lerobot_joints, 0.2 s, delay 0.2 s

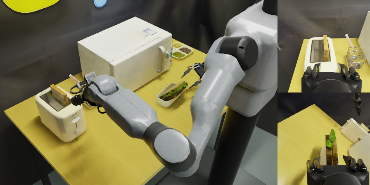R joints 23 31 -119 100 2 32 20, 345 -81 101, 20 89 -41, 76 13 64, 68. L joints 84 -26 -50 -105 -65 40 -3, 509 474 228, 78 -3 -62, -4 -100 0, 51. Camera -313 924 1018, 54 -54 -64, -70 -71 0
{"right_j1.pos": 22.7, "right_j2.pos": 30.9, "right_j3.pos": -118.5, "right_j4.pos": 99.5, "right_j5.pos": 1.7, "right_j6.pos": 32.4, "right_j7.pos": 20.4, "right_grip.pos": 76, "left_j1.pos": 84.1, "left_j2.pos": -26.2, "left_j3.pos": -49.6, "left_j4.pos": -105.5, "left_j5.pos": -64.5, "left_j6.pos": 39.9, "left_j7.pos": -3.4, "left_grip.pos": 57}

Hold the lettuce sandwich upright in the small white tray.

{"right_j1.pos": 21.0, "right_j2.pos": 33.4, "right_j3.pos": -117.6, "right_j4.pos": 98.9, "right_j5.pos": 2.9, "right_j6.pos": 30.9, "right_j7.pos": 21.2, "right_grip.pos": 74, "left_j1.pos": 75.2, "left_j2.pos": -21.0, "left_j3.pos": -38.2, "left_j4.pos": -102.4, "left_j5.pos": -72.4, "left_j6.pos": 37.7, "left_j7.pos": -10.3, "left_grip.pos": 56}
